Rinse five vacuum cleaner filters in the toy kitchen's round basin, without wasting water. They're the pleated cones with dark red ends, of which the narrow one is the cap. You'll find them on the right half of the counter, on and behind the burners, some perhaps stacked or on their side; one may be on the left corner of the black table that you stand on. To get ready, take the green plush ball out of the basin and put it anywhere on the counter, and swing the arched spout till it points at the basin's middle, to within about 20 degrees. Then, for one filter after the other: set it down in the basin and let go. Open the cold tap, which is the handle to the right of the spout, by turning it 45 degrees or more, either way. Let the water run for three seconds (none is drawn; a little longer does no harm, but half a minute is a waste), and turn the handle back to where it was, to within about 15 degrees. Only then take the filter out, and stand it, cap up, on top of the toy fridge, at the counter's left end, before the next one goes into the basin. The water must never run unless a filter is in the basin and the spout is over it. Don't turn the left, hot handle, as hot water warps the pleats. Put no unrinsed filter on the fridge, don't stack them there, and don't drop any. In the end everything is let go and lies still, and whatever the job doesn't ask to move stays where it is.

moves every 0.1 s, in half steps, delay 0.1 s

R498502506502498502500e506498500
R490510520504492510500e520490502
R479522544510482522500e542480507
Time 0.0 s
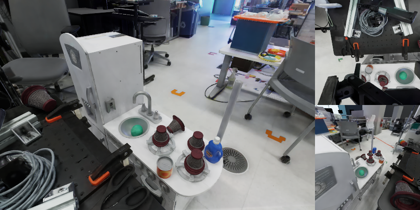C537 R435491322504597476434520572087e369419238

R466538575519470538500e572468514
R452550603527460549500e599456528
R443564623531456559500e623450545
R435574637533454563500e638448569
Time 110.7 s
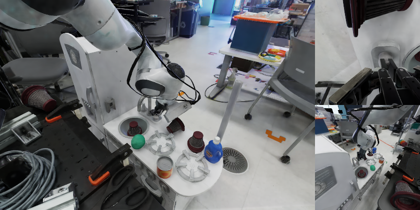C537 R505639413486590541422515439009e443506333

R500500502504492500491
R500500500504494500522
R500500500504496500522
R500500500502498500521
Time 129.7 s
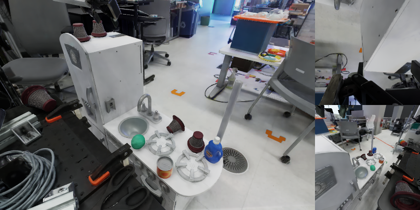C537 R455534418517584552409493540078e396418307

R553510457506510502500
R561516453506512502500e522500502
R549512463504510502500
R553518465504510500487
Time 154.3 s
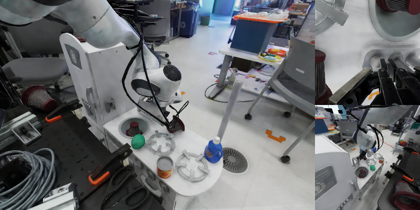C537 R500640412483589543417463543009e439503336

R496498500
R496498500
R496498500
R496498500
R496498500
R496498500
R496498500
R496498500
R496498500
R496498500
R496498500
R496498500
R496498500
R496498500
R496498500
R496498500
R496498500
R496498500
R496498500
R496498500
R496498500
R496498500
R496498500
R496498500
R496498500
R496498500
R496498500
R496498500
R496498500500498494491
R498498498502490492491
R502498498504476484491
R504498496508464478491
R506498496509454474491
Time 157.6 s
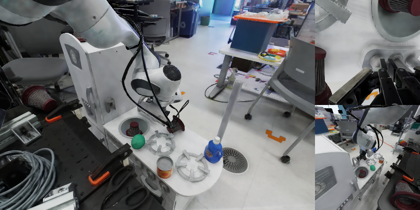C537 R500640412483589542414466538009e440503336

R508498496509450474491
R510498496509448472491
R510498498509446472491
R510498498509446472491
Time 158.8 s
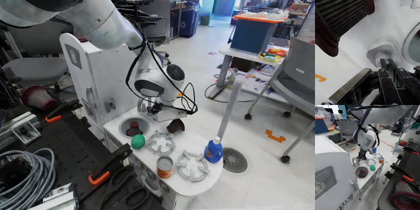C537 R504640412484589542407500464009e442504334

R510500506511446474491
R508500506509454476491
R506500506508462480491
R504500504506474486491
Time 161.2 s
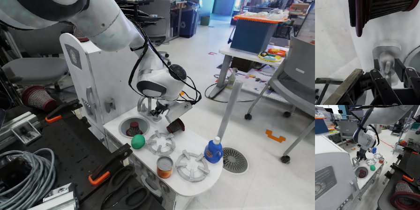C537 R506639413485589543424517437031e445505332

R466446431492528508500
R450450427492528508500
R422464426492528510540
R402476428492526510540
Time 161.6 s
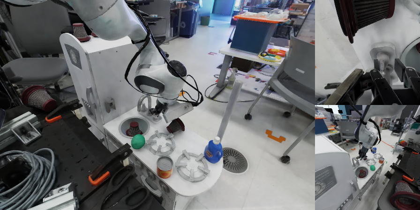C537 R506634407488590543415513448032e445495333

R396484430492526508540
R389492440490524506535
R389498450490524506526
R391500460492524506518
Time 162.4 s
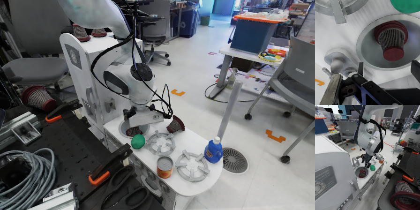C537 R480637398490591539404502472078e439482337

R466516493494516502500
R478514490496510500500
R486516492496510500500
R492520492496508500500
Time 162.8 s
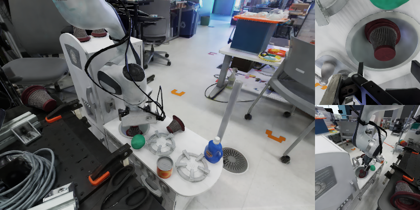C537 R475638398491592539403500478078e437483338

R494524496496510500500
R494526500496510500500
R494528504496508498500
R496528504498508498500
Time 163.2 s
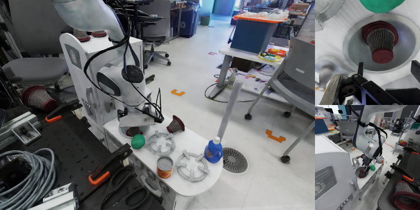C537 R474640398491592538402498481078e437484339

R498522502498506496500
R500518502e484520508
R502514500
R504510500
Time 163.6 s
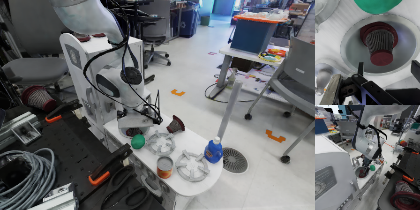C537 R473641398491592538401498483078e436486339

R504510498
R506510498
R504510498
R502508498
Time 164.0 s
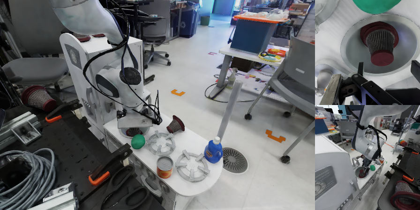C537 R474642399493592538401498484078e435486340

R502504500
hold
hold
hold
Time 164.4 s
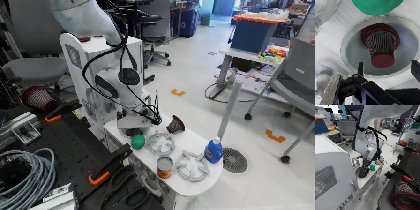C537 R474643399494593537401500484078e434488340

hold
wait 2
R498522510498500506500
R496546522498500512500
R493564530498500512496
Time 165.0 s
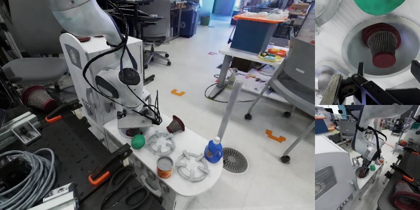C537 R474643399494593537401499485078e434489340

R489578534498498510500
R489566524500498506484
R490548518500496504487
R492526512500496504490
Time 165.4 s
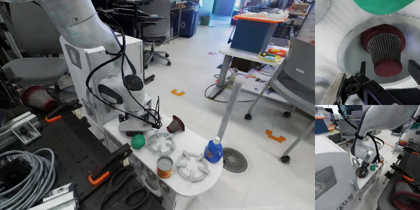C537 R473652402491593537401496486066e433497340

R498508510
R498496508500498504460
R496492504500498504460
R494492502498496504460
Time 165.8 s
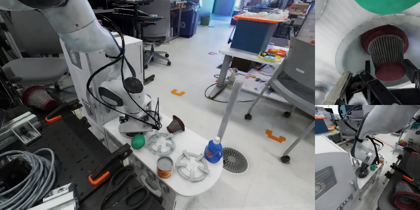C537 R474653403492592537401497486054e433500340

R494490500498496504460
R494486500498496504460
R494482500498498504460
R492476500
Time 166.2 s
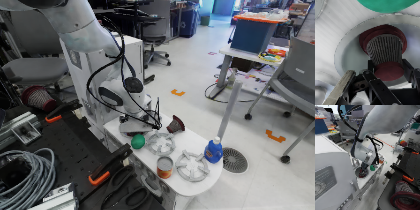C537 R474653403492592537401497486050e433500340

R492470500
R492446492
R492424482496498504490
R489388464494498504490
R487356448494500504490
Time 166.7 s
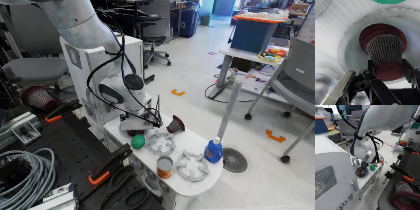C537 R475649404492592537401497486050e433496340

R483332436492500502490
R477362443494498504490
R471358435492496502490
R469352447492496502490
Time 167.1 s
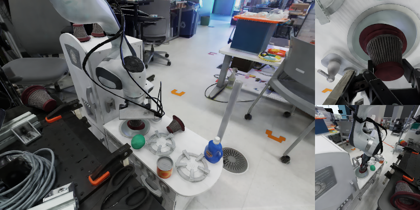C537 R476632400493593536401497488050e433478340

R471336457490496502490
R474320481490498502490
R472358487492498504490
R468360495494498504490
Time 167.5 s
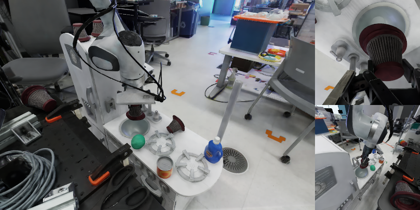C537 R477613398496594533401499488050e428461337

R466360497492500506490
R472348503490500508490e429390458
R474334511492500508490
R472326513492500508490
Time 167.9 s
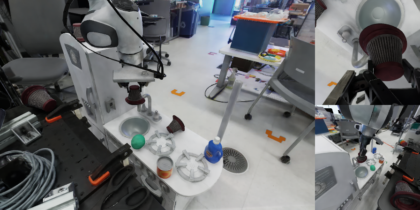C537 R477594402497595531401501489050e421448334

R470328509492502508490
R470332505490502508490
R472336503490502508490
R474338503490502506490
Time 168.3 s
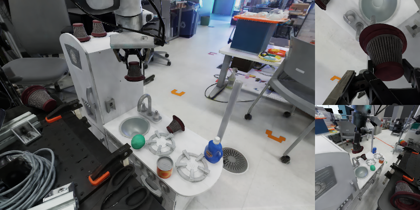C537 R477569409499596529401502489050e412436328

R468344513490504506490
R460348523492504506490
R443368545498504506490
R429386564502504506490
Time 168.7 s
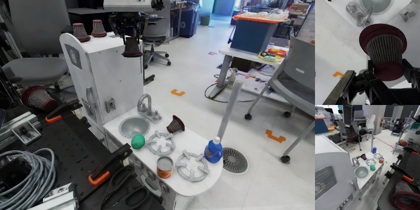C537 R475546415500596528400502491050e406428320

R423424566504504506490
R423456562504504506490
R429478556504504504490
R451490537
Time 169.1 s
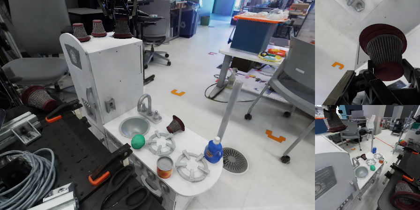C537 R464534427499594533400501493050e402425318

R453496545504502502490
R453500555508504502490
R445502567512504502490e475520525
R455504555510504502490e476520523
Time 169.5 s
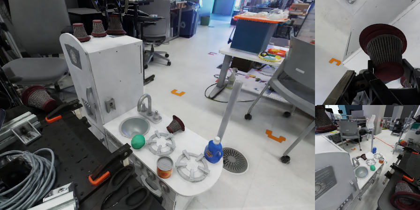C537 R456532434498593536400500494050e400426319

R451506557508504500490
R453506561510504498490
R451502565510506500490
R459502555508504500490
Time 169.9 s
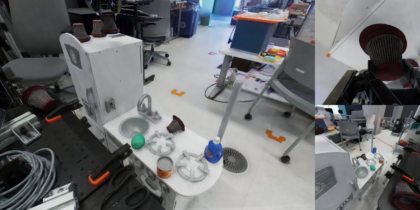C537 R448533443498591541400500495050e396429322

R465514547508504500490
R475522539506504500490
R481526532506504500490
R483526528
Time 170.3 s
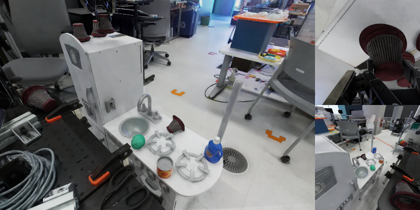C537 R442534450499589545400500497050e393432325

R488518520
R494516516
R498514510
R500516508
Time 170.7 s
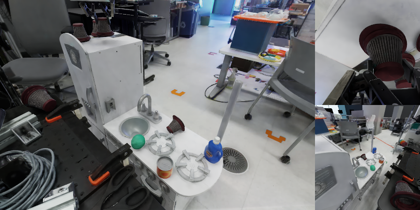C537 R440538452500589546400501497050e392434327

R500518508
R498520508
R500518508
R502512508
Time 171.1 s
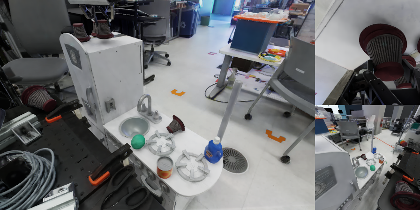C537 R439540452500589546400501498050e392436328

R504506506
R504502506
R504500506
R502500506
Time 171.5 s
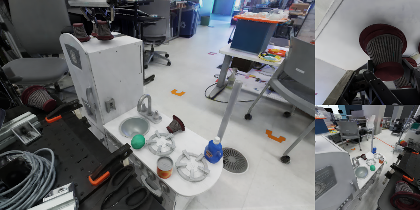C537 R439542453500589546400501498050e392436329

R502500504
R502500504
hold
hold
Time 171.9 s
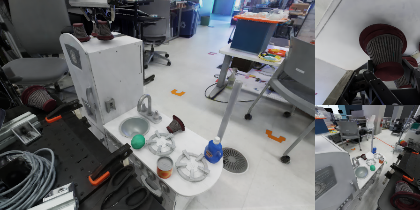C537 R439542453499589546400500499050e393436329

hold
hold
hold
hold
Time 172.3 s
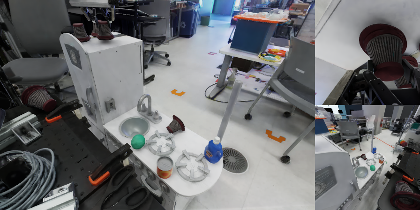C537 R439542454499589546400500498050e393437329

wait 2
R500506498
R500514498
R500516498
R502518498
R502516498
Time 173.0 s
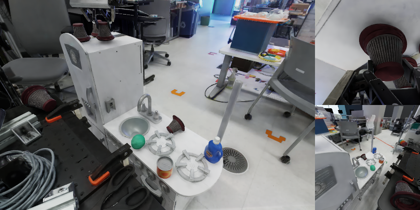C537 R439543453499589546400500497050e393437329

R502512500
R502506500502502502528
R502504500502502502528
R500502500502502502528
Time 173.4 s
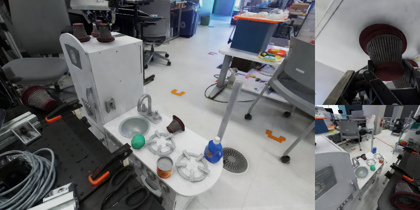C537 R439544453500589546400501497053e393437330

R500504500502500502521
R498504498502500502512
R498504498
R500504498
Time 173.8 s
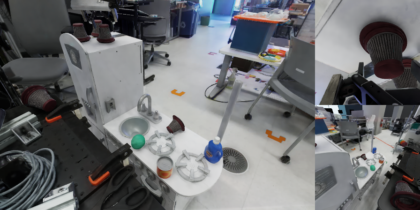C537 R439544454499588547400500498078e394437330

R500502496
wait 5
R500486490498506506500
R500468484496512510500
R497438470494522522500
R495412456491530530500
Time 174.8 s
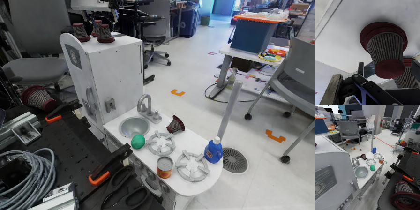C537 R440543454499588548400499500078e394437329

R487408432487534538500
R480412412483538540500
R470442393479538538500
R463468381477536537500
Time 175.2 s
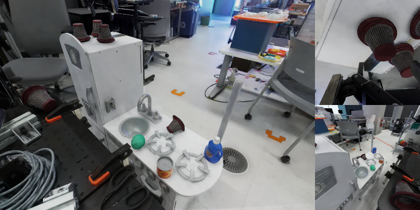C537 R441531448493588547403483517078e395430323

R464486395479528530500
R464496393477528529500
R466496389477530531500
R470494403479526526500
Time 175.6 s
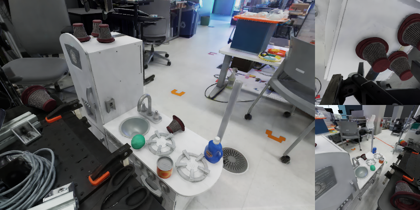C537 R438529436487590542410472532078e396422314

R468490397479528528500
R466488393479530530500
R470488403481528526500
R468488397481528528500
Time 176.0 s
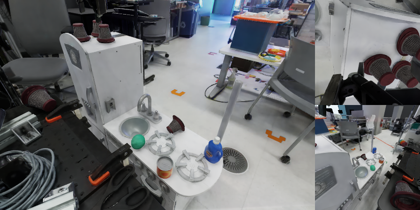C537 R435529424481591538419464546078e397418307

R466488393479530530500
R468488405481526528500
R466488399481528530500
R466488395479530530500
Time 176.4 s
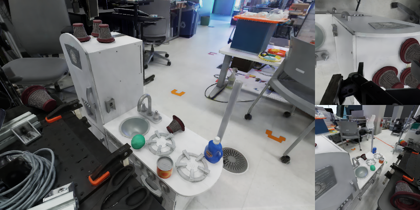C537 R432529412476591534430459558078e400413298

R468490407481526528500
R468494403479528530500
R468498399477532533500
R474500415481528526500
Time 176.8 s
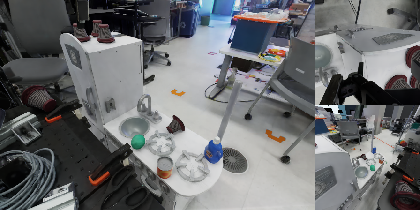C537 R429530401470590532443456569078e405410289

R474506411479530528500
R474514407475532531500
R480510422479526524500
R484520420477528527491
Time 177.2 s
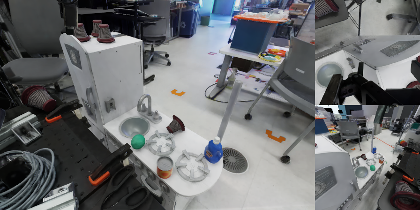C537 R426532390464588529458456580078e409409282

R486526416473532529491
R490522430477526525494
R492532430475530527500
R490538430473532529500
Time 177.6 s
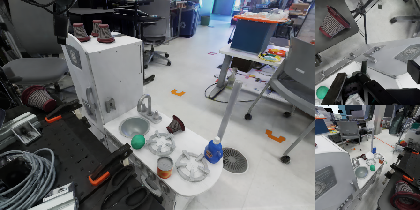C537 R425537380459587526472461587069e411409279

R491532444477528527500
R495544444473530527500
R499554446469532527500
R503550454470528523500
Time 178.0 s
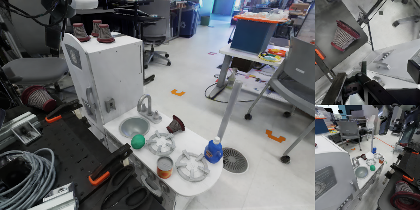C537 R424543372452585524487466593069e411409280

R507562452468528521500
R507570452466530523500
R507562458470526521500
R511568456468528521500
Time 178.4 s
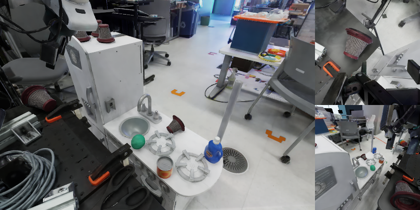C537 R423552365447582521502477597069e408410288

R511572456466528523500
R509558468472524521500e466546609
R507564472470524521500e467556617
R504566478470522519500
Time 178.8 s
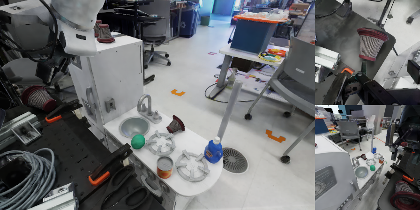C537 R422562358442579518516490598069e405415300

R504560482472520517500
R500554488472520517500
R496546494474518517500
R494536502476518515500
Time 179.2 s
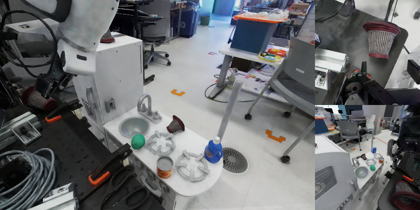C537 R421571354438577514525502597069e402421312

R494528506480518512500
R496520508482516512500
R498510508486514510500
R498506510486512510500
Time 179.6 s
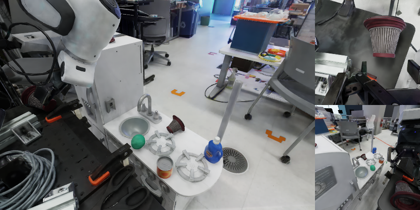C537 R419576352436576513529509595069e401426319

R496506512486512510500
R494506514486512510500
R494508514486512510500
R496504512488510508500
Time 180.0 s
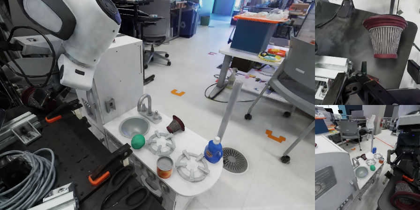C537 R418578352435575512532512594069e401428321

R500500512490510508500
R502496512490508508500
R504492512492508508500
R504492512492508506500
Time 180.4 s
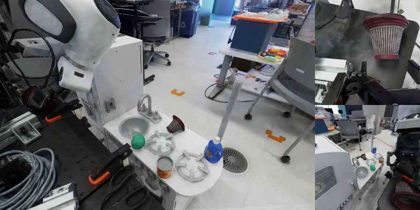C537 R417579352435575511533514593069e400429322

R504492512492508506500
R504494508494506506500
R504496504496504504500
R506498498
